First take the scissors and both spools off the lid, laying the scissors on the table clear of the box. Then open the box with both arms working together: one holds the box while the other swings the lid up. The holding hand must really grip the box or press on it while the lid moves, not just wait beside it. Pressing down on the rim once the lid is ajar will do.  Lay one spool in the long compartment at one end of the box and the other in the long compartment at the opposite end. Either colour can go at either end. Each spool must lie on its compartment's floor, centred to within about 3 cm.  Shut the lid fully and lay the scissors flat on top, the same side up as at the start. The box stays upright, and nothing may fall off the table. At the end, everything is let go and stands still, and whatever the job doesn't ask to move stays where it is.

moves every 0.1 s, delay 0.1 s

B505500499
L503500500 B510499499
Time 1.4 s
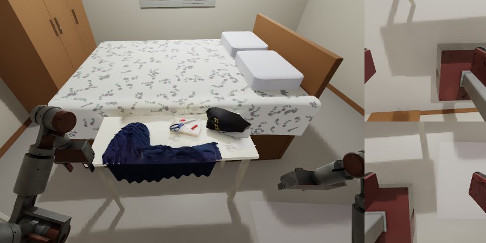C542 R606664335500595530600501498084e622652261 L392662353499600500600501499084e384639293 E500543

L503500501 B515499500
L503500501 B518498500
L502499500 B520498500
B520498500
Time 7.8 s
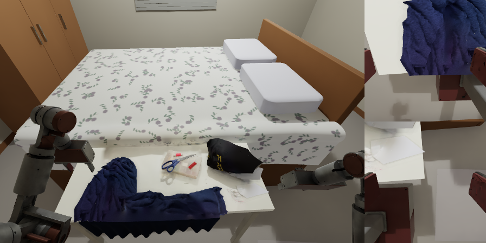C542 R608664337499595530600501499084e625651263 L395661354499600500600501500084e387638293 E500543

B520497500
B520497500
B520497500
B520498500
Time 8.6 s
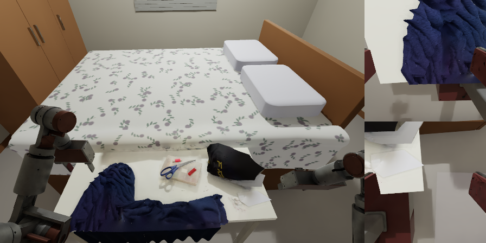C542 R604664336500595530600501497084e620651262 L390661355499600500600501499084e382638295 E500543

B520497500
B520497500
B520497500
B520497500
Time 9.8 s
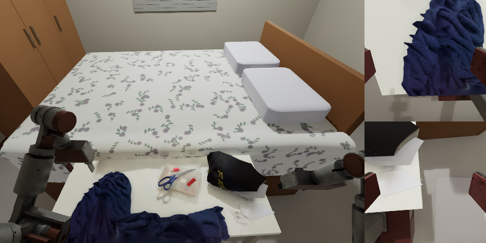C542 R606665335500595530600501497084e622652260 L393663355499600500600501498084e384640294 E500543

B505499500
hold
hold
hold
E500586
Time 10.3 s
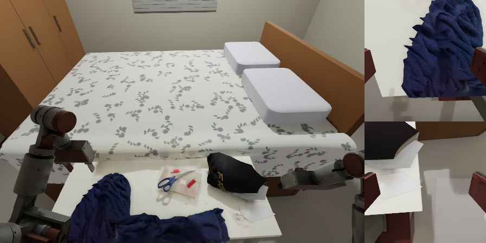C542 R606667334500595530600501497084e623654259 L393664353499600500600501499084e385641292 E500547

E500586
E500540
E500507
hold
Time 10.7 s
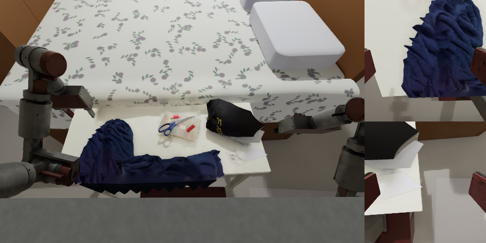C560 R607660335500595530600501498084e623648260 L393658353499600500600501499084e385635292 E500560

hold
R496502502499499501500e497500502
R484507509498497502500e489501508
R468512518496495504500e479501516
R452516524495491505500e468499524
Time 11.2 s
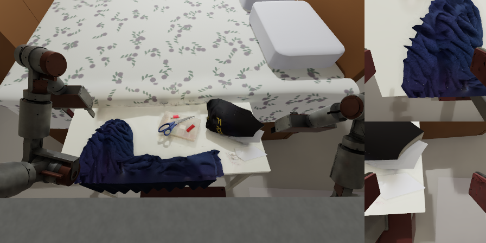C560 R600663338496596526600504501084e618647264 L393658353499600500600501499084e385635292 E500560

R437518528494488505500e460497529
R424518529493486505500e453493534
R414516527493483503500e448488536
R408513523493480501500e446483536
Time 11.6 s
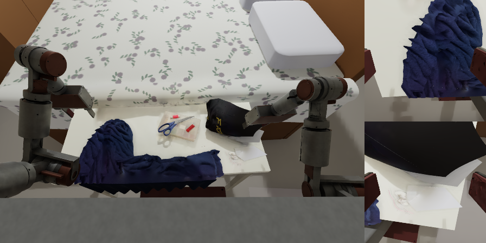C560 R569672350485598514597512522084e599644277 L393658353499600500600501499084e385635292 E500560

R407509517494479499500e445479534
R411506511496479497500e446476529
R420504505497479494500e449474525
R430502500498480493500e453473520
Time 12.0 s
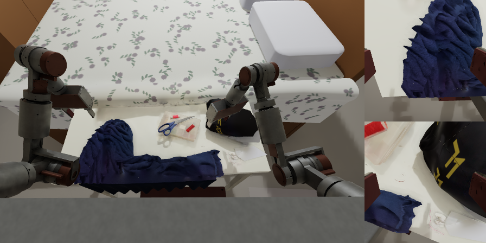C560 R531676355488599501586510550084e578636289 L393658353499600500600501499084e385635292 E500560

R442500498500483493500e459475515
R456499497501486493500e468478511
R470499498500489494500e476482508
R484499499500494496500e485489505
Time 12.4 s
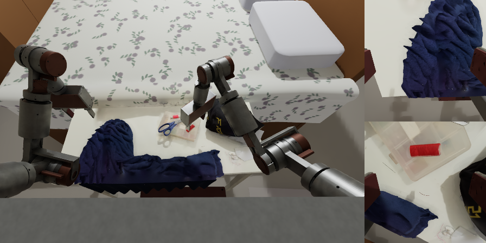C560 R512677353498600499573502568084e564627294 L393658353499600500600501499084e385635292 E500560

R493499500e495496501
hold
hold
hold
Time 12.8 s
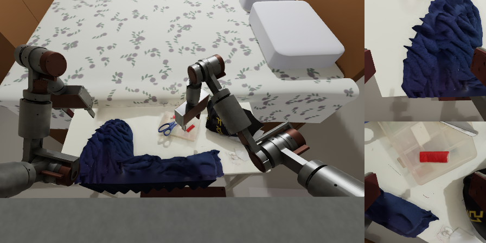C560 R509676353499600499572501570084e560625295 L393658353499600500600501499084e385635292 E500560

hold
R501506501500500500482
R501511503500500500482
R501513504500500500493
R501513504
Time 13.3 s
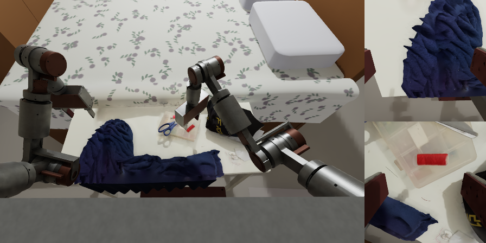C560 R509679355499600500572501569068e561625296 L393658353499600500600501499084e385635292 E500560

R501513504e509500506
R500513504e510499508
R501512504
R501511504
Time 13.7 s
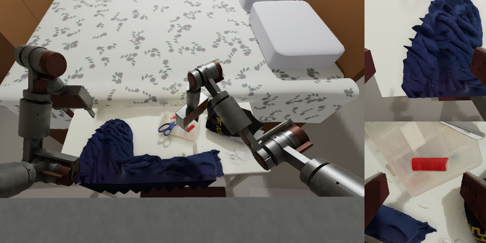C560 R510686356499600500571501570067e563625297 L393658353499600500600501499084e385635292 E500560

R501507503
R500507501
R500508501
R500508501e506500505
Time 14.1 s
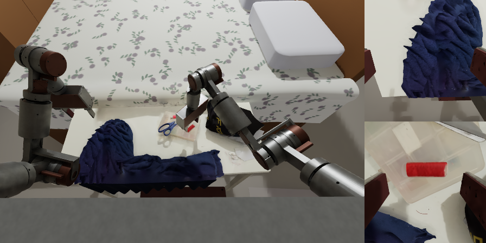C560 R510689357500600500572500569067e564625297 L393658353499600500600501499084e385635292 E500560

R500507501500499500500e507499505
R501506503
R501506502
R501505501
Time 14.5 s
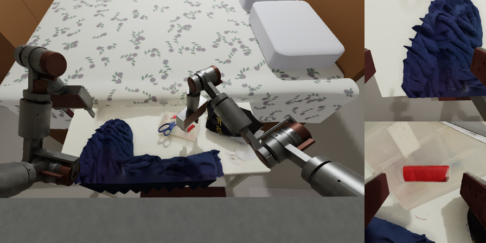C560 R510692358500600500571501570067e565625298 L393658353499600500600501499084e385635292 E500560

R500505500
R500505501
R500504501
R500503500
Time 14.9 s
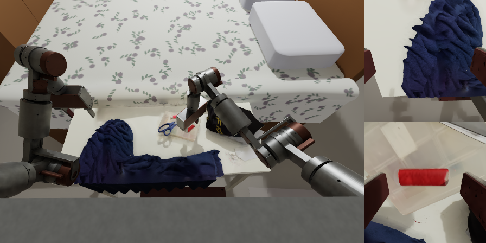C560 R510694358500600500571500570067e565625298 L393658353499600500600501499084e385635292 E500560

R500503500e505499504
R500503500e506499505
R501502501
R501502501
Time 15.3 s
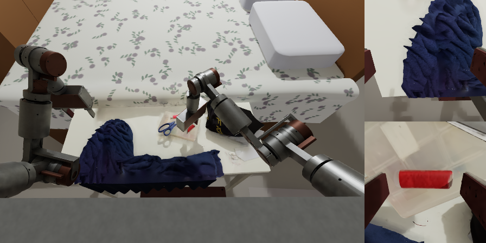C560 R510695358500600500571501571067e566625299 L393658353499600500600501499084e385635292 E500560

R500502500
R500503500
R500503500
R500502500
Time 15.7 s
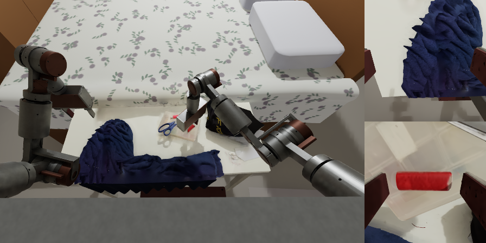C560 R510696358500600500571500571067e566625299 L393658353499600500600501499084e385635292 E500560

R500502500
R500502500
R500502500
R500502500e504499504
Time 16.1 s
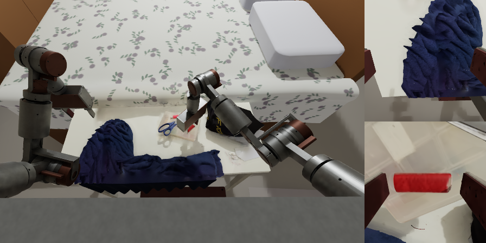C560 R510697359500600500571500570067e567625299 L393658353499600500600501499084e385635292 E500560

R500502500e505499504
hold
hold
hold
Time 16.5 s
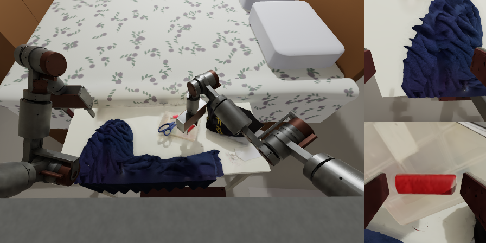C560 R510698358500600500571501571067e567625300 L393658353499600500600501499084e385635292 E500560

hold
R500500500500500500460
R501500500500500500460
R500500500500500500460
R500501500500500500460
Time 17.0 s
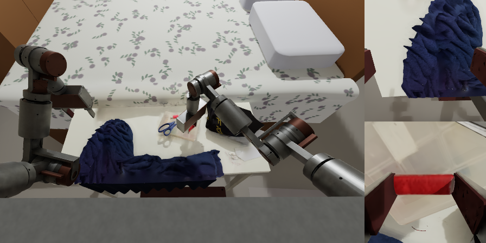C560 R510698358499600500571501571050e567625300 L393658353499600500600501499084e385635292 E500560

R500500500500500500460
R500494500
R500488500500499500490
R500486500
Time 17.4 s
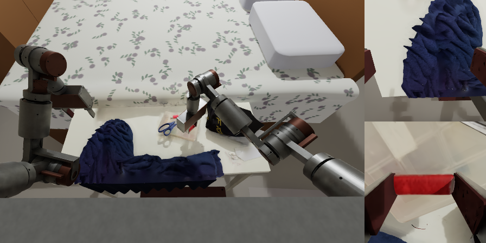C560 R510696358500600499570500571050e568624300 L393658353499600500600501499084e385635292 E500560

R503488498500497500490
R505490496500495500490
R508495494500493500490
R510498492500490500490
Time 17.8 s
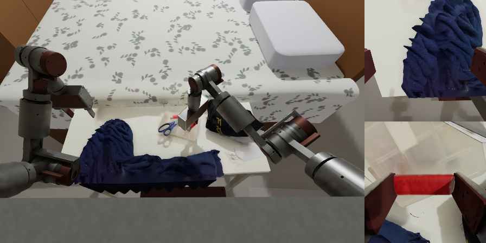C560 R512691357500600500565500576050e571625301 L393658353499600500600501499084e385635292 E500560

R511500491500490500490
R511500491500490500490
R512501491500490500490
R512501492500491500490
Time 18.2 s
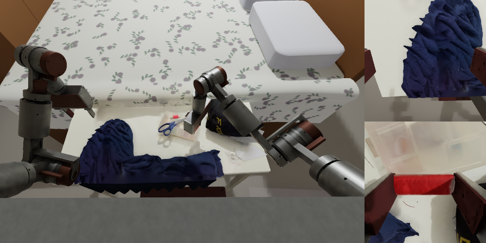C560 R517691353500600500552500585050e576629299 L393658353499600500600501499084e385635292 E500560

R511502492500490500490
R511502492500489500490
R511502491500489500490e517504501
R509506492500491500490e515503500
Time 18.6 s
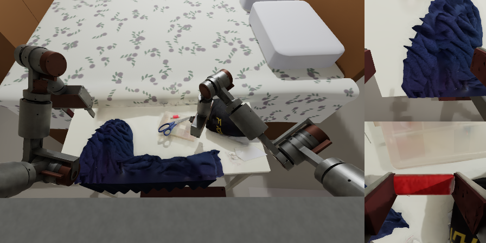C560 R521691349499600500538500593050e582631298 L393658353499600500600501499084e385635292 E500560

R508509495500493500490
R505506497500496500490
R502506498
R500509499
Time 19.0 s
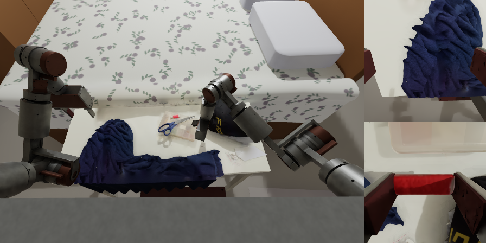C560 R524694348500600500531500595050e586633297 L393658353499600500600501499084e385635292 E500560

R501510499
R501508499
R500507500
R500507500500499500490
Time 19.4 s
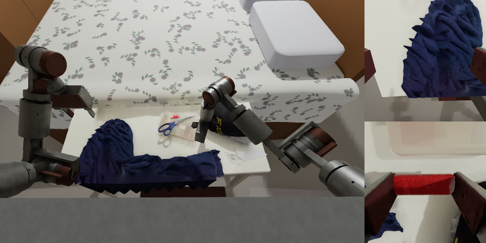C560 R524698348499600500531500595050e586634296 L393658353499600500600501499084e385635292 E500560

R501506499
R500505499
R500505500
R500505500
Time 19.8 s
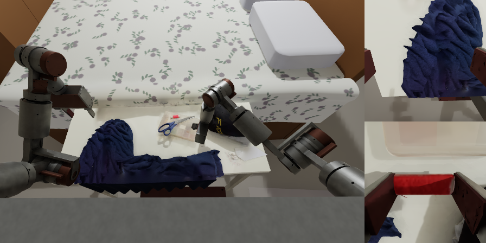C560 R524700347499600500530500595050e587634296 L393658353499600500600501499084e385635292 E500560

R500504500
R500504500
R500504500
R500503500
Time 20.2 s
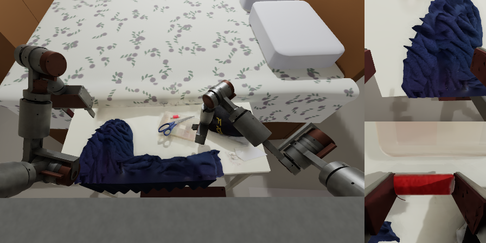C560 R524702348499600500530500595050e587634295 L393658353499600500600501499084e385635292 E500560

R500503500
R500502500
R500502500500499500490
R500503500
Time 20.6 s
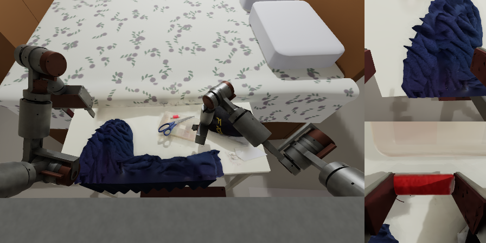C560 R524703348499600500530500595050e587635295 L393658353499600500600501499084e385635292 E500560

R500503500
R500502500
R500502500
R500503500
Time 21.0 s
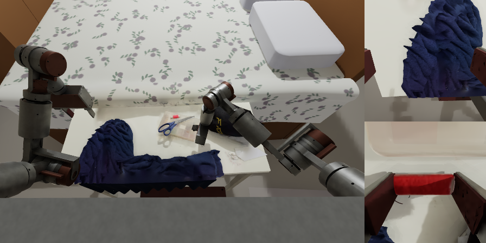C560 R524704348499600500530500595050e587635295 L393658353499600500600501499084e385635292 E500560

R500503499
R500502499
R500502500
hold
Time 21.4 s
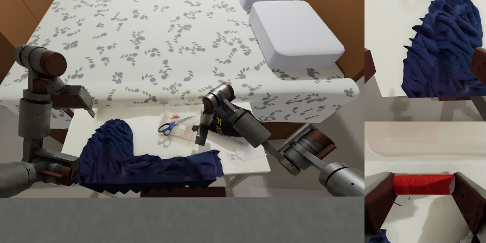C560 R524705348499600500530500595050e587635295 L393658353499600500600501499084e385635292 E500560

hold
hold
hold
R500500500500500500514
R500500500500500500513
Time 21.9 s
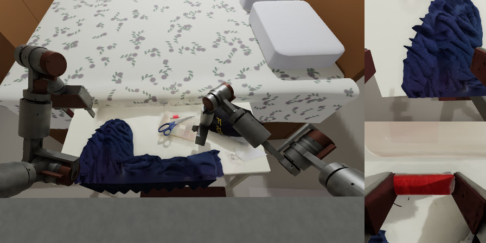C560 R524705348499600500530500595054e587635295 L393658353499600500600501499084e385635292 E500560

R500500500500500500507
hold
hold
hold
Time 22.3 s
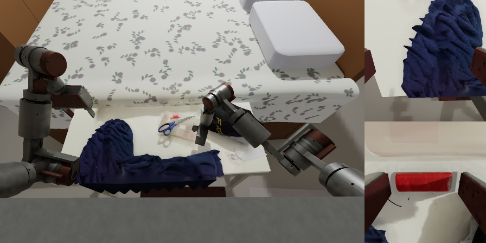C560 R524705348499600500530500595063e587635294 L393658353499600500600501499084e385635292 E500560

hold
R500494500500500502500
R500488500501500504500
R500487500501500504500
R500487500501500504500
R500486500501500504500
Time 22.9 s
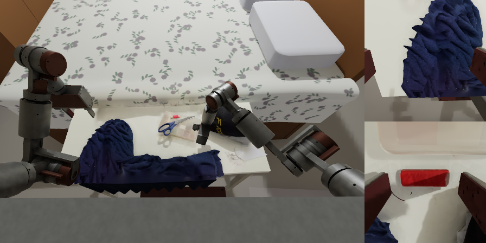C560 R524700348494600502529500596063e590636294 L393658353499600500600501499084e385635292 E500560

R500486500501500504500
R500487500502500504500
R500487500502500504500
R500486500502500506500
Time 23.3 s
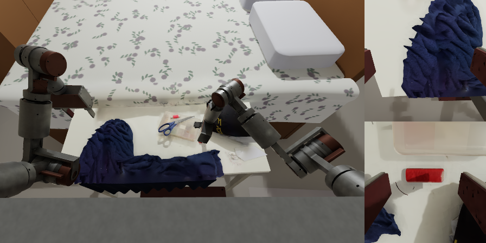C560 R524694347488599504528499596063e594637292 L393658353499600500600501499084e385635292 E500560

R500486500502501508500
R501487501502501509500
R501487500502500509500
R500490500502500507500
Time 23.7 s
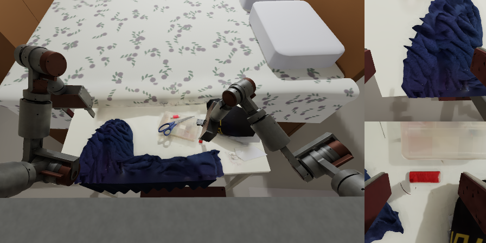C560 R523688347475597507529500596063e599639290 L393658353499600500600501499084e385635292 E500560

R500493500502501505500
R500497500
hold
hold
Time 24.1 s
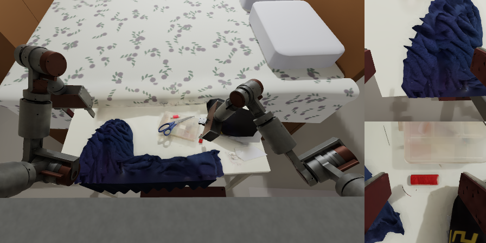C560 R523686348471595509530500596063e602640288 L393658353499600500600501499084e385635292 E500560

hold
L504502502e501500501
L516505508499501499500e505498505
L532509516499501497500e511495510
L547512522499501497500e517493514
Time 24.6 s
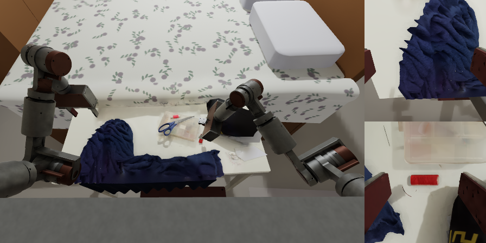C560 R523686348471595509530500596063e602640288 L400660356501600499600499498084e388633295 E500560

L560515525498502497500e522490517
L572518525498502496500e526487520
L580520522497501496500e529485521
L584520517497500498500e533481522
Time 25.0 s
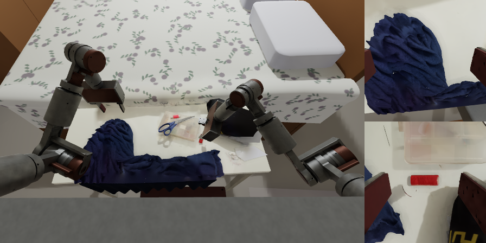C560 R523686348471595509530500596063e602640288 L430668367507600496600493497084e399628302 E500560

L584519513498499499500e534479521
L582520508498499499500e535477520
L576519504499497501500e535475519
L567518502500496502500e535473517
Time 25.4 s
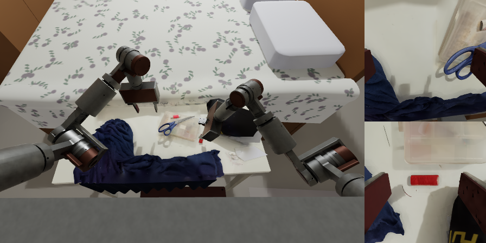C560 R523686348471595509530500596063e602640288 L466678371507600493600493501084e413618311 E500560

L556517502501495503500e534473514
L545515503502494504500e532474511
L536512505503494503500e529475509
L527509505503494503500e524478506
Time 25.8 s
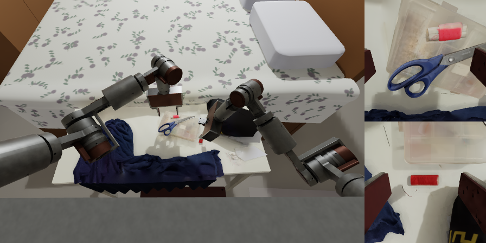C560 R523686348471595509530500596063e602640288 L486685372503600496599498511084e426608316 E500560

L519507506503494503500e520482504
L513504505503495502500e515487502
L506502503e507493501
L502501502e503497501
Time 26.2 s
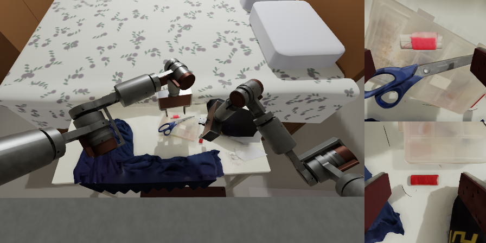C560 R523686348471595509530500596063e602640288 L492687374500600500598500517084e433602318 E500560

hold
hold
hold
hold
L499504501500500500481
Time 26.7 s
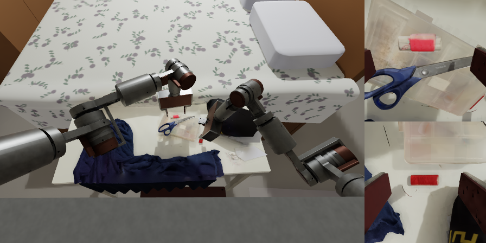C560 R523686348471595509530500596063e602640288 L492687374500600500598501518084e434601318 E500560

L498507502500500500481
L499507502500500500494
L499507502
L499506502
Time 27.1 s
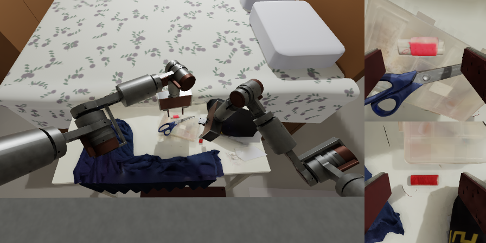C560 R523686348471595509530500596063e602640288 L491691375499600500598501518066e435601317 E500560

L499506501
L499505501e503504496
L499504501e504504496
L500503500
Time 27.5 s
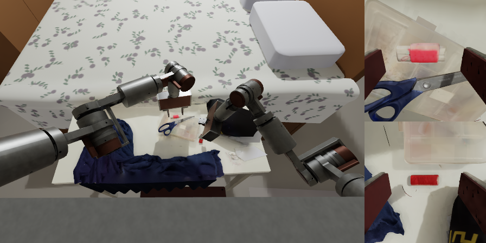C560 R523686348471595509530500596063e602640288 L491692376500600500598500518066e436601317 E500560

L500503500
L500504500
L500503501
L500502501
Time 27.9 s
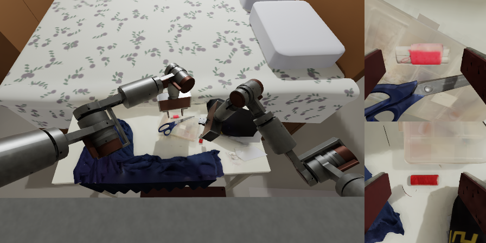C560 R523686348471595509530500596063e602640288 L491694376500600499598500518066e437601317 E500560

L500503500
L500503500
L500502500
L500502500
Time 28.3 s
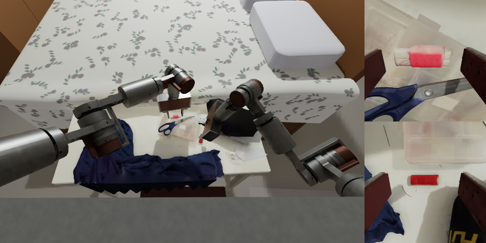C560 R523686348471595509530500596063e602640288 L491695376500600500598500518066e437600317 E500560

L500502500
L500502500
L500502500
L500502500
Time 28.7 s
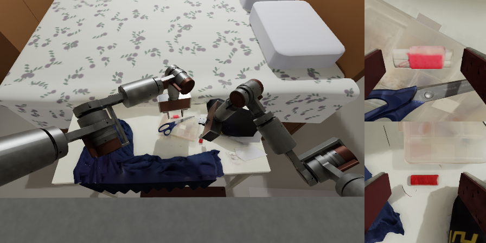C560 R523686348471595509530500596063e602640288 L491696376500600500598500518066e437600317 E500560

L500502500
L500502500
L500503500
L500502500
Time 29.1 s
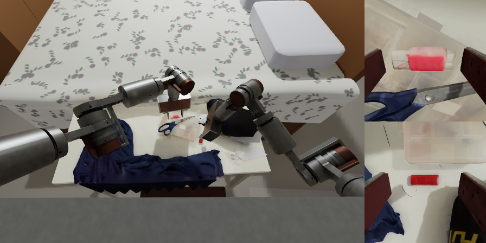C560 R523686348471595509530500596063e602640288 L490697376500600499598500518066e437599317 E500560

hold
hold
hold
hold
L500500500500500500460
